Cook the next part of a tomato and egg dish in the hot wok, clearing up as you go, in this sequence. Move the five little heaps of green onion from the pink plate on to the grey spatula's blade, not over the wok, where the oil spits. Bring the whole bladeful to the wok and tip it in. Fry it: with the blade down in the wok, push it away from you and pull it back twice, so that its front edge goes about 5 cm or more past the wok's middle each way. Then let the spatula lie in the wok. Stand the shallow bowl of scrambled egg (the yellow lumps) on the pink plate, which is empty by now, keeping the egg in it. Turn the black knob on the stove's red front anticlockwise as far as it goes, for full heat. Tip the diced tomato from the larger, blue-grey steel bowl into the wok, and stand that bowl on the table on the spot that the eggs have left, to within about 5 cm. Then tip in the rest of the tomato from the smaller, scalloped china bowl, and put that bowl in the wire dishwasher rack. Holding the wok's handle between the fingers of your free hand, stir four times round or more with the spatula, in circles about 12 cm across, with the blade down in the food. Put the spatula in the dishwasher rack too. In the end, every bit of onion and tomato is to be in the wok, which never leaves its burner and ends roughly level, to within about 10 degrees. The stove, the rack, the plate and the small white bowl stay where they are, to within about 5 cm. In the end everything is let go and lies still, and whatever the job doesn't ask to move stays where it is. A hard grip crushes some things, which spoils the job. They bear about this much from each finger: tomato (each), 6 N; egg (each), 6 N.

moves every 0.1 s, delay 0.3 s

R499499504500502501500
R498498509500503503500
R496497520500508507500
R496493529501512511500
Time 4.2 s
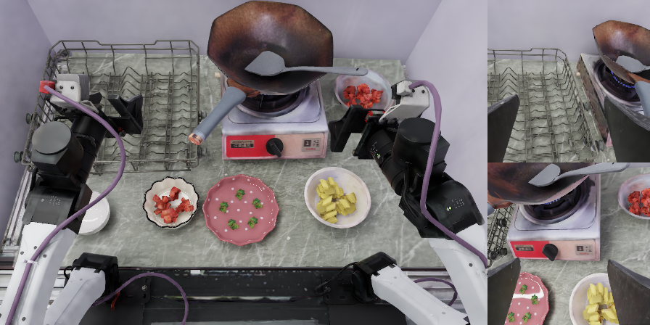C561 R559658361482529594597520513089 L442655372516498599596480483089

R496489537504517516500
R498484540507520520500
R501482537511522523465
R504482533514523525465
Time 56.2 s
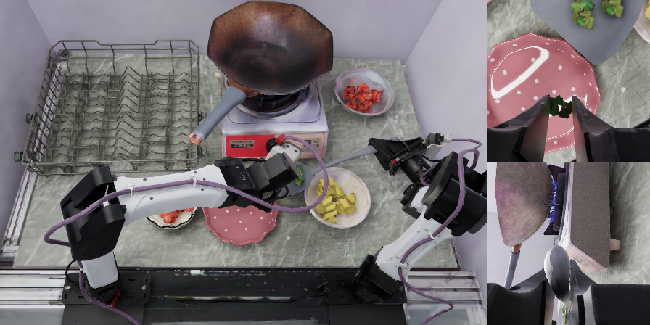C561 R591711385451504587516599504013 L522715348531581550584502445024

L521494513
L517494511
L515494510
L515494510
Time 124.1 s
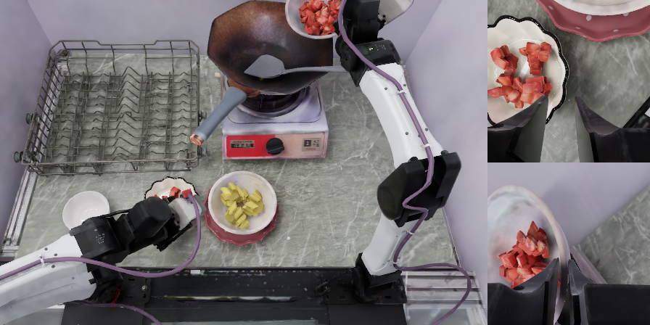C561 R568656432538527589576546454010 L469724330547570553558521421029

R489515503502499477491
R488501503506498476491
R488490502509498475491
R488483500511498475491
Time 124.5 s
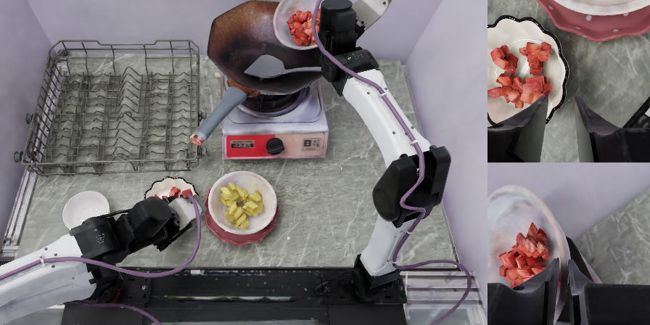C561 R561662432538524589583534455010 L469724330547570553558521421029

R487481498512497474491
R486481495512497474491
R485480493512497475491
R484480492513497475491
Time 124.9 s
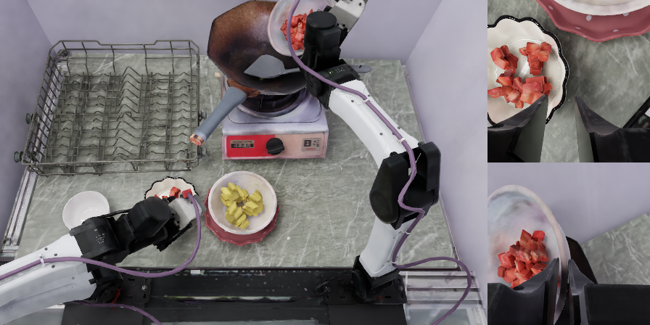C561 R556662433538510592590518461010 L469724330547570553558521421029

R483480491513497475491
R481485491513497475491
R479490491512496474491
R476496491512496473491
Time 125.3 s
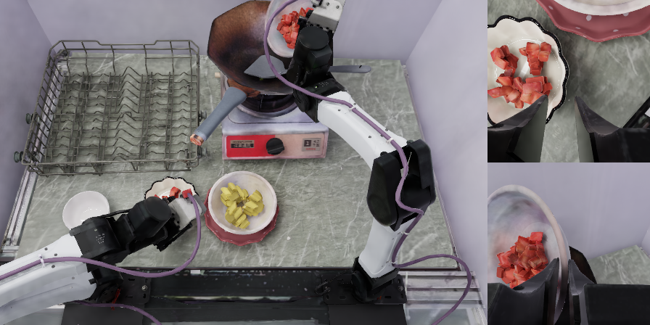C561 R551658432534492594594501466010 L469724330547570553558521421029

R473502492511495472491
R470505491511495471491
R469505491511494471491
R475503492508495476491
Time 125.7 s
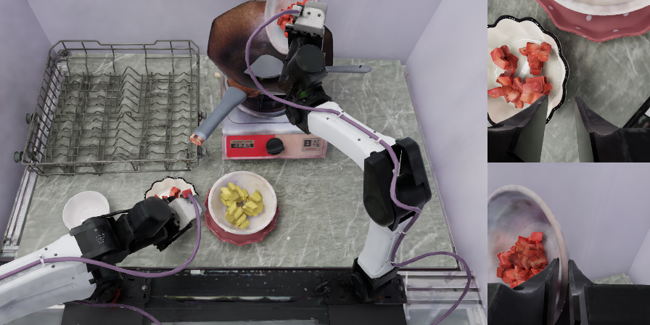C561 R546653429530474592593488466010 L469724330547570553558521421029

R477503492508495478491
R479503492507495479491
R478506493507495480491
R479511496504495481491
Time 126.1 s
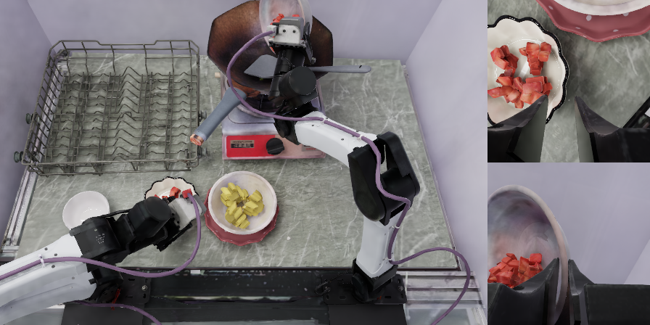C561 R540653427522461590590474466010 L469724330547570553558521421029

R478514497503495482491
R479517498502496481491
R478519498501496481491
R478522500499496482491
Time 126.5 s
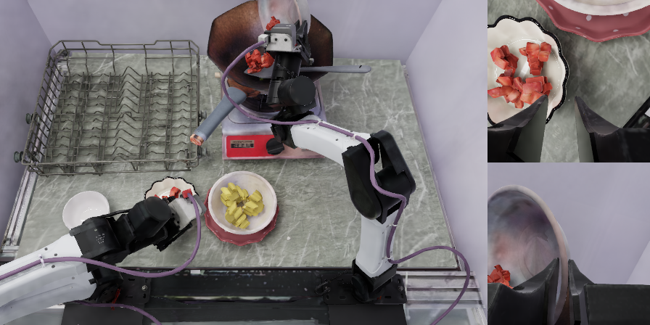C561 R537650424517452586588469465010 L469724330547570553558521421029

R479523500498496482491
R480523501498496483491
R482525502497497484491
R483527504495497485491
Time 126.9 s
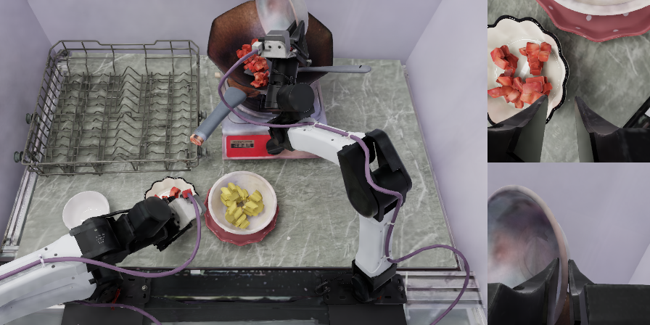C561 R535649423514446583587466464010 L469724330547570553558521421029

R484528505494498486491
R484527506493498487491
R485527506493498487491
R485528507493498487491
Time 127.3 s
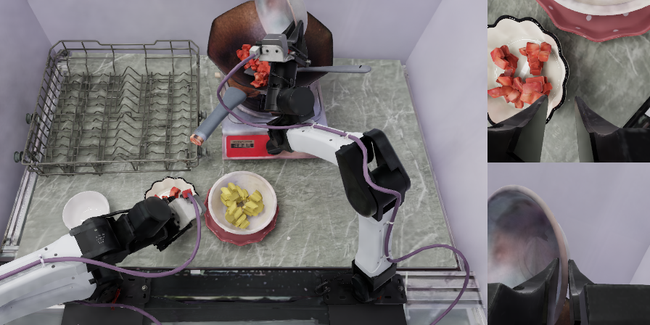C561 R534648421511443581586465463010 L469724330547570553558521421029

R486526507494498488491
R490520506495498491491
R494510503497499495491
hold
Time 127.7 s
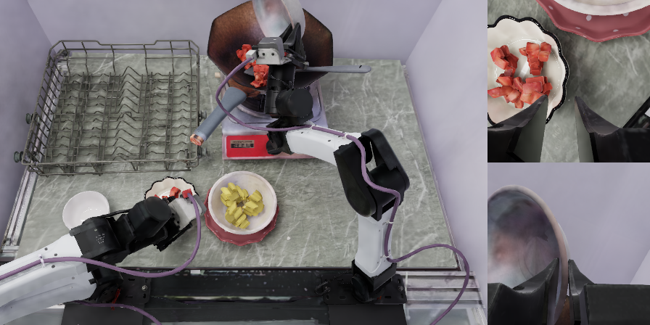C561 R533651422508444583584459464010 L469724330547570553558521421029

R501496499
R502495499
R502495499
R502495499
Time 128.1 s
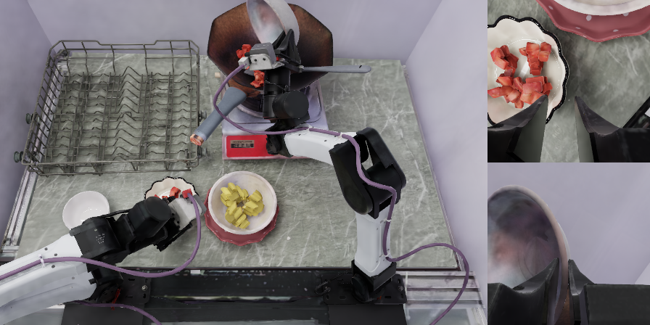C561 R530656423502447585581452468010 L469724330547570553558521421029

R502495499
R502495499
R502495499
R502495499
R502495499
R502496499
R502496499
R502495499
R502495499
R501495499
R501496499
R501496499
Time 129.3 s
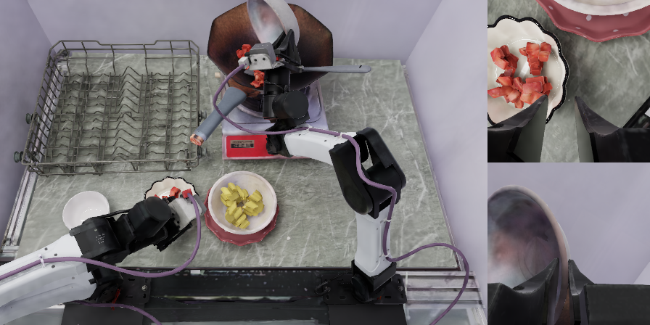C561 R530656423503448585581452467010 L469724330547570553558521421029

R501497499
R501497499
R501493499
R501490498
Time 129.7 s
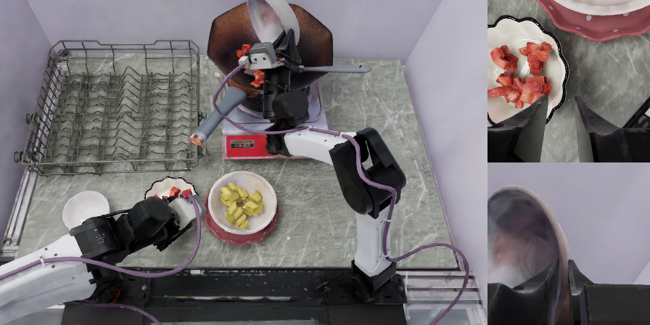C561 R530656423503447585581452467010 L469724330547570553558521421029

R502479495498498503491
R503471492495497506491
R507462485491494511491
R511459481488491515491
R517466479484489517491
R521478481480488518491
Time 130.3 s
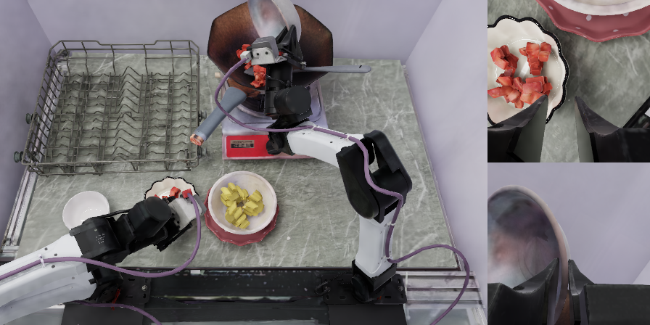C561 R531651422504449586583453469010 L469724330547570553558521421029

R524495484477488517491
R527508488474488515491
R519521498478491510491
R518526497477490509491
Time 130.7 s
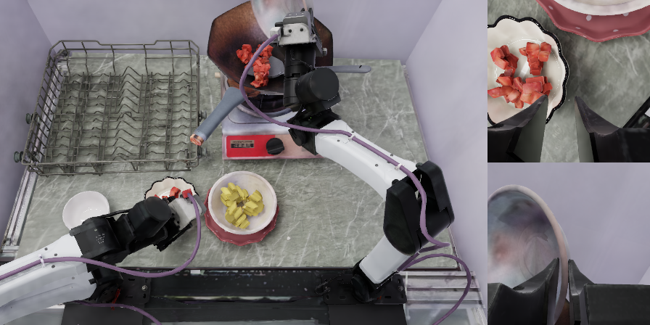C561 R537631411503456590593468481010 L469724330547570553558521421029

R517529494477488510491
R514528495480489508491
R521523488481490511491
R523519483482489513491
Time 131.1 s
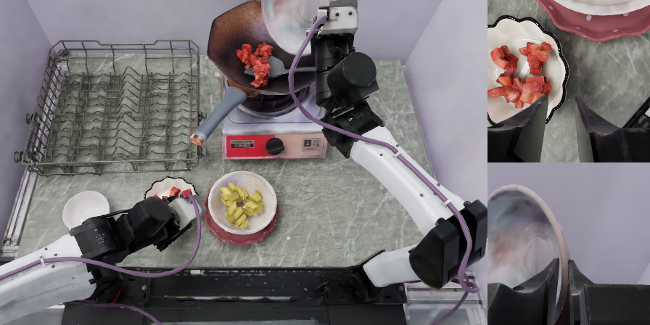C561 R547628406501471596597479493010 L469724330547570553558521421029

R518519487483490511491
R521524484482491512491
R518529482481490512491
R516533485481490511491
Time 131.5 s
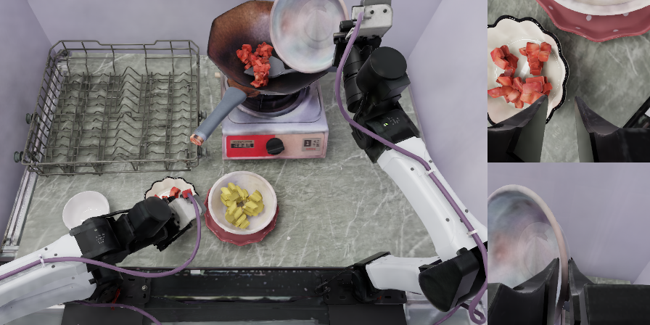C561 R556631401495485599599487503010 L469724330547570553558521421029

R517537482480491511491
R515540481480491512491
R513541481480491512491
R513545480480493512491
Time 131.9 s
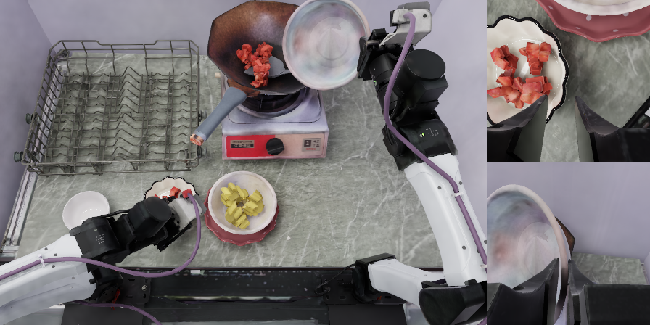C561 R564634393490498599599498510010 L469724330547570553558521421029

R511552480479493512491
R511559480478493512491
R506553488481494509491
R504554489481495509491
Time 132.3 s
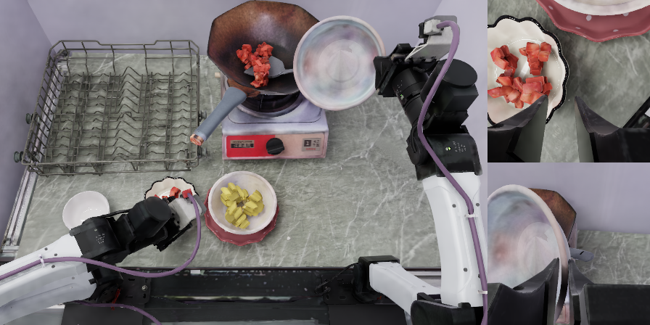C561 R571639385485509598599508514010 L469724330547570553558521421029

R503554488482495510491
R508560484481496511491
R509552487483498509491
R505552487483498509491
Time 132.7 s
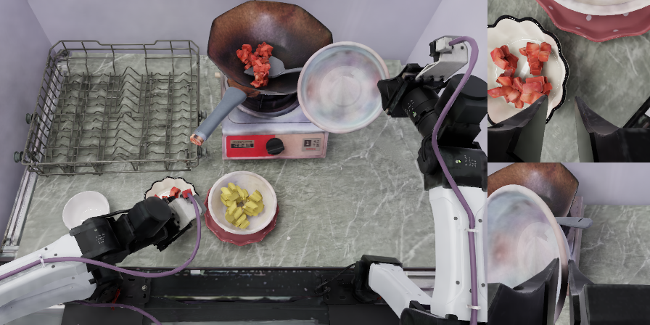C561 R575649379480520596597517517010 L469724330547570553558521421029

R503553486484497510491
R506561483482498510491
R505554486484499509491
R503553486484498509491
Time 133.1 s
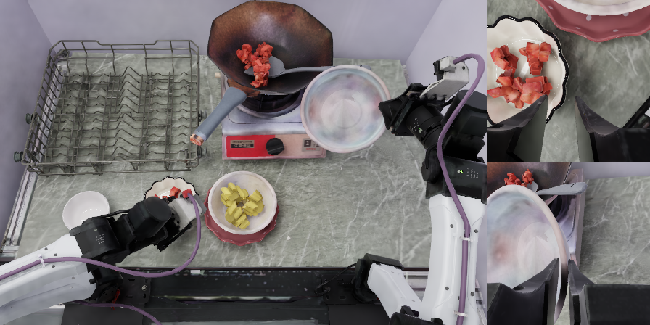C561 R578659373478529593596524515010 L469724330547570553558521421029

R502554486485498509491
R505560483484499510491
R503553486485499508491
R502553485486499509491
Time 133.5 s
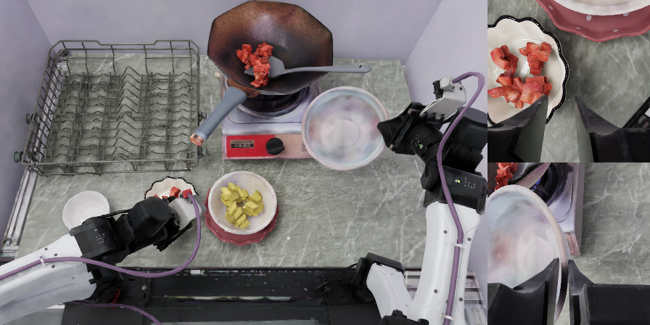C561 R580670368477537590594532511010 L469724330547570553558521421029

R502554485486499509491
R504561482485500511491
R502552485486499510491
R502551485487499511491
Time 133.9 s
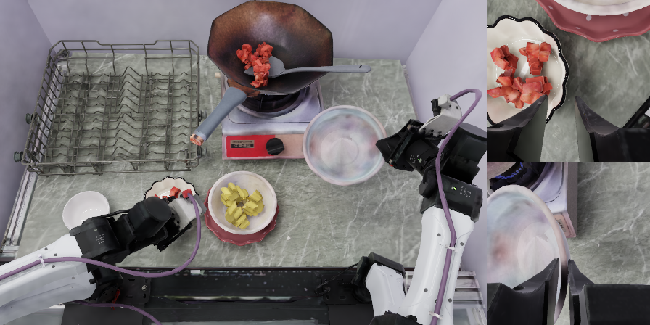C561 R582681363477544587593537505010 L469724330547570553558521421029

R502552484488499511491
R503559482487500513491
R500551484488500512491
R499549486489499512491
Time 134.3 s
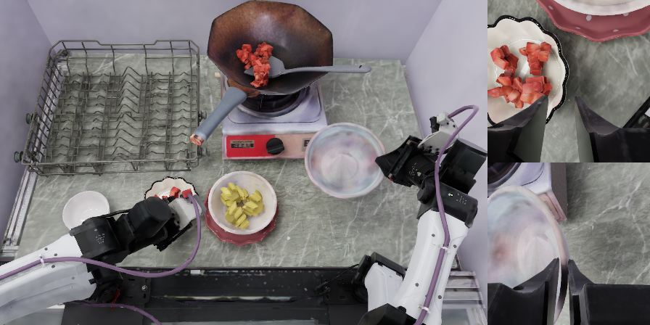C561 R586693359478550584591542498010 L469724330547570553558521421029

R499550487490499512491
R500554486490499513491
R499555488492499512491
R497548492495498510491
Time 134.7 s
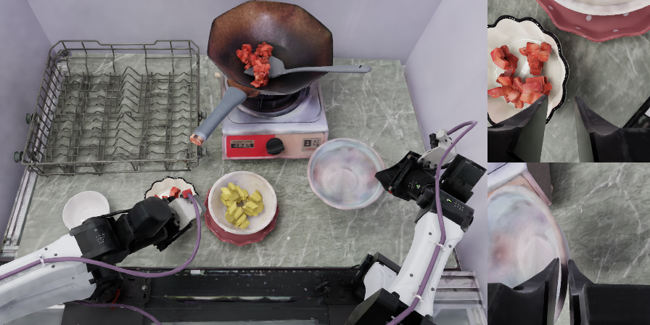C561 R589704356479556580588546491010 L469724330547570553558521421029

R494542495497497508491
R493536496498497508491
R492531497499497507491
R492528497499497507491
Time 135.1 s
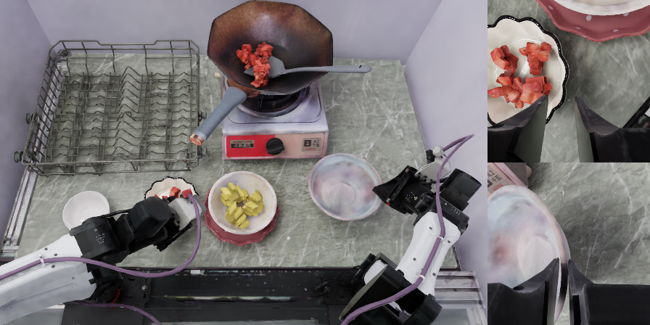C561 R591717353478560577585550485010 L469724330547570553558521421029

R490526496499497507491
R490522495498497508491
R489521494498498508491
R488521494498498509491
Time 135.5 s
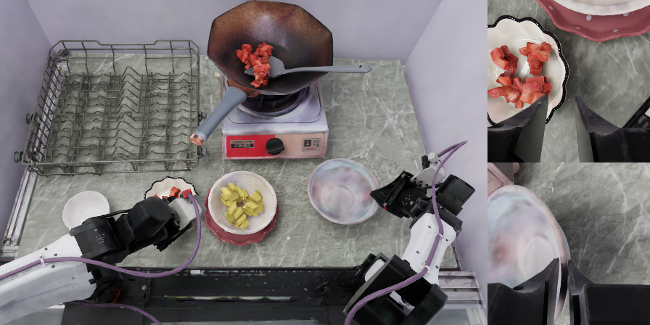C561 R592724353478560577585550485010 L469724330547570553558521421029

R487523493497498509491
R487522492497498509491
R487520492496498509491
R487518492497498509491
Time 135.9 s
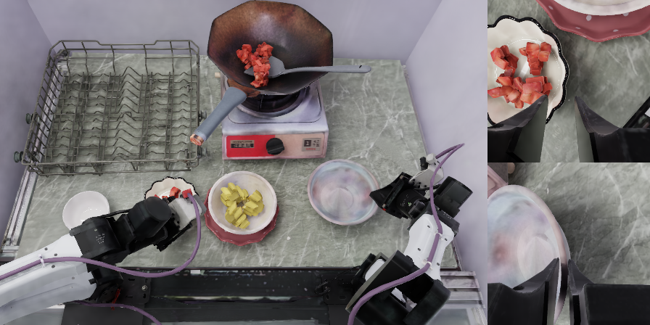C561 R592726354478559577586549486010 L469724330547570553558521421029

R487517492496498509491
R486517491496498510491
R486516491496498510491
R486516491496498510491
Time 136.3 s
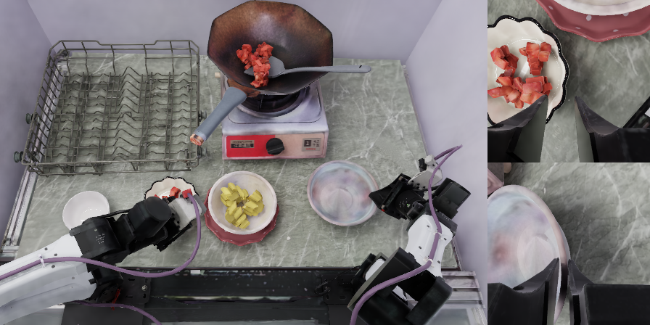C561 R593728354479559578586549487010 L469724330547570553558521421029

R486516490496498510491
R487514491496498509491
R491508494498498505491
R495504497
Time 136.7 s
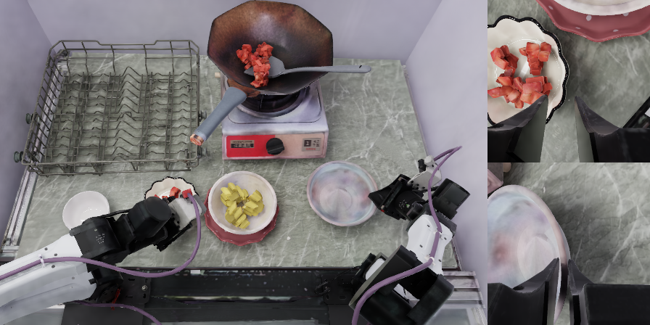C561 R592729354477559577585551487010 L469724330547570553558521421029

R498502498
R499502498
R500502498
R500502498
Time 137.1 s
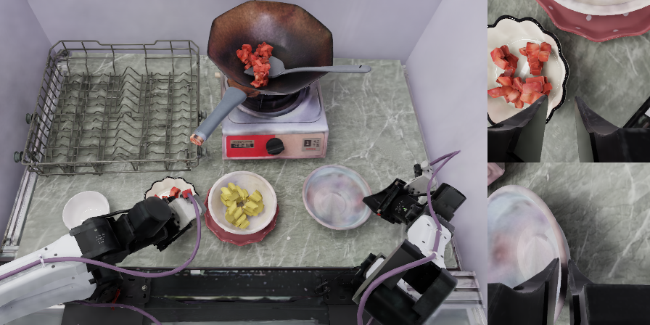C561 R589731352472559576582556487010 L469724330547570553558521421029

R500502498
R500502498
R500501499
hold
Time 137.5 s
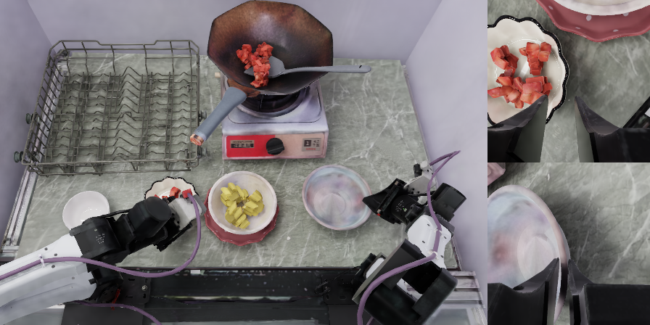C561 R589731352472559576582556488010 L469724330547570553558521421029

hold
R501501499499501500521 L502502502
R501501500499501500521 L504503503
R501501500499501500519 L508507507
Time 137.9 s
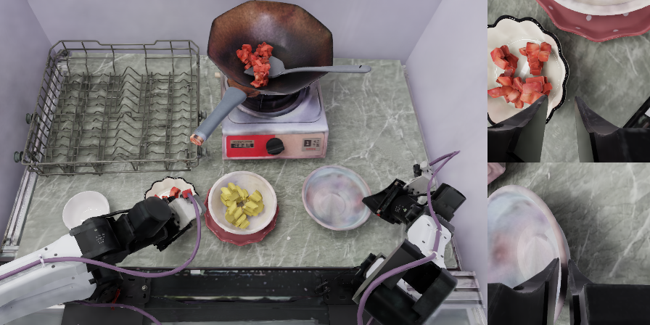C561 R589731352471559576582556488010 L469724330547570553558521421029

L512511510
R501499499 L513515512
R502497497 L513517512
R503492492499501500507 L512515513
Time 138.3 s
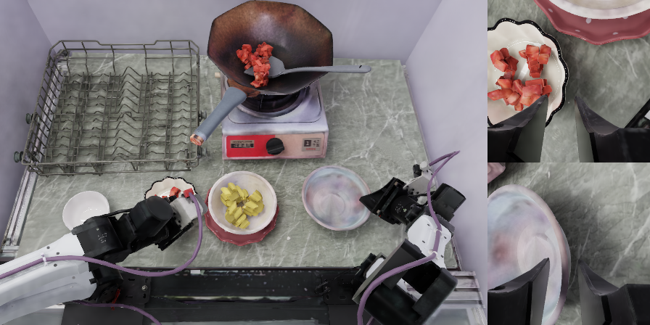C561 R589731352471559575582556487029 L470725331547570553558521421029

R505485487500501499507 L513513514502501497500
R507471487501501499505 L511509512502501497500
R507459490503500500500 L510506510502501497500
R503451502503500503500 L507502506502501497500
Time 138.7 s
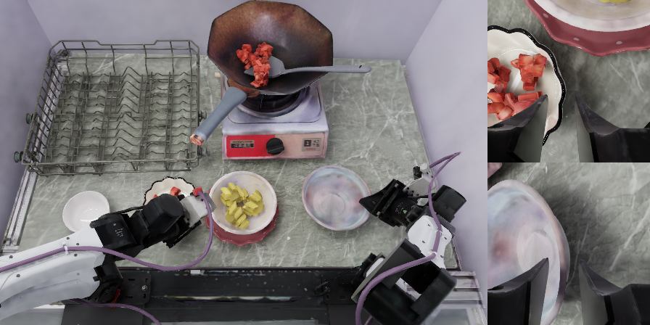C561 R589732350472561574581557484033 L473730334545572552558521421029

R498451511503500506500 L504502504
R494457515502501507500 L501502502
R491459521502503510518 L500503501500501500471
R490459526501505511518 L499504501500501500471
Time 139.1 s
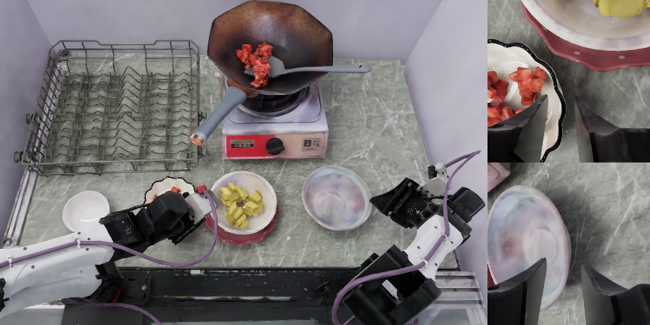C561 R593722348476561576581555482036 L476732336546571553559520422029

R490457531501506512513 L499504501500501500483
R496466525501506508500 L499504500500501500494
R498467528502508507500 L499504499500501501494
R497467532502509507500 L499504498499501501494
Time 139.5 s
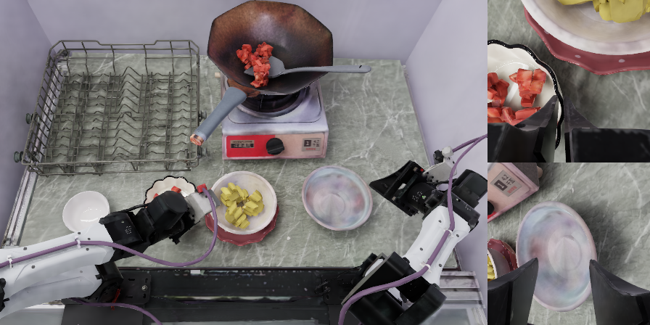C561 R590712353472558576577561482053 L476732337547570554559520422007

R494460539503509508500 L499504498
R497465533504507505500 L499504498
R499464534505509505500 L499504498
R497463535505510506500 L498504498
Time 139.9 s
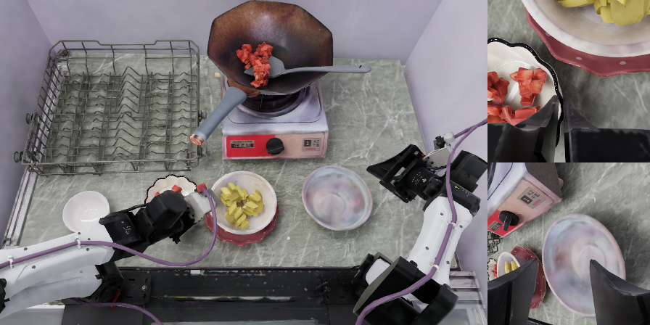C561 R586705359469557576570567478053 L476732337548569554559520422006

R494458541505510507500 L499503498
R495463534506508505500 L499503498
R497461535507510505500 L498501498
R496460536507511506500 L498498498
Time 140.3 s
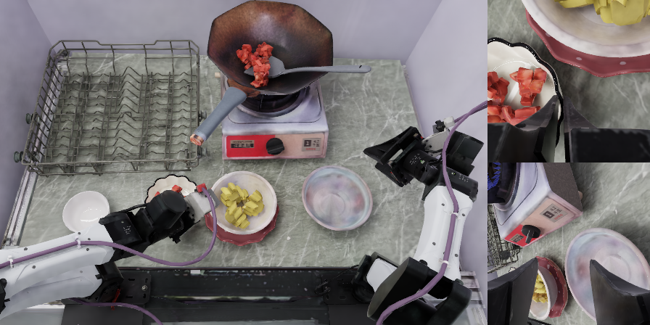C561 R583698367468556577564572474053 L476732337548569554559520422006

R493454541507511507500 L498496498
R495460535507509505500 L498496497
R497459535508510505500 L498490497
R496458536508511506500 L498484497
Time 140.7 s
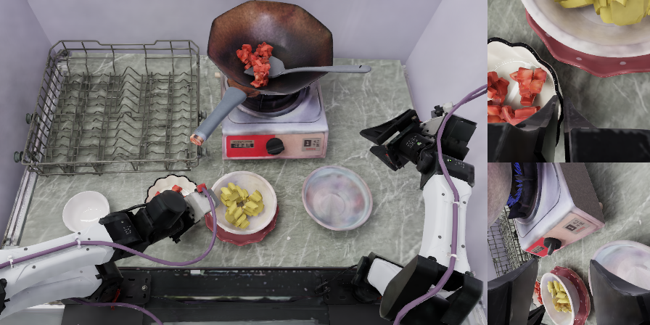C561 R580691375469554578558576470053 L476732337548569554559520422006

R493455539508511506500 L499479498
R493458534508509505500 L500478499
R496461530508509505500 L502475502
R497465527508509504500 L503473504503499498495
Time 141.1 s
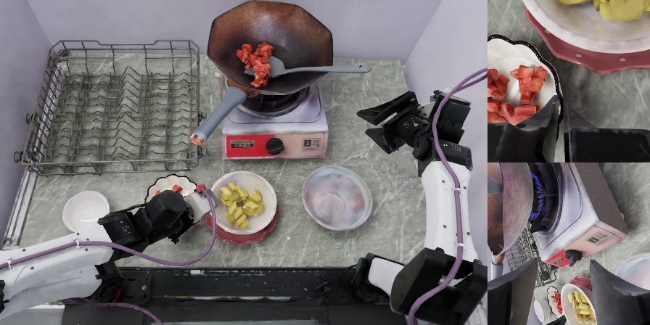C561 R577684383471552581551579467053 L475731336547570553558520421006

R496466526508508504500 L504472506503499498495
R496467524509507503500 L505471507504498497495
R498467522509506503500 L507470509505498496495
R499469520509506502500 L508469511506498495495
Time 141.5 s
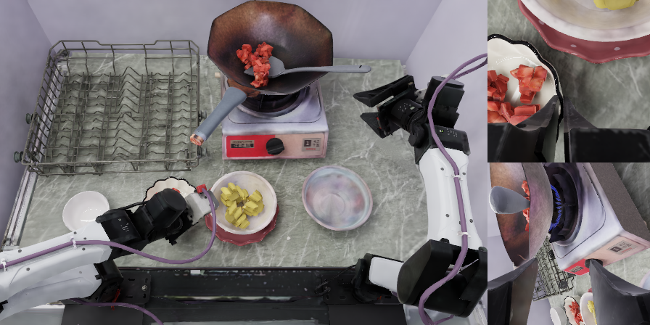C561 R574678390473550582545582465053 L474731334546574549556518419006

R500471517509505501500 L509469511507498495495
R499473516509504501500 L509469512507498494495
R499473515508504501500 L510470513508498494495
R498471517509504502500 L510470513508497494495
